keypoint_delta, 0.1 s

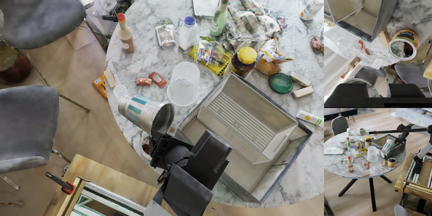R -22 534 133, -22 77 61, -46 47 -76, 5. Camera 749, 0 94 35, 100 0 0

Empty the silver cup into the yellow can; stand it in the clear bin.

R520477511535512490547510496
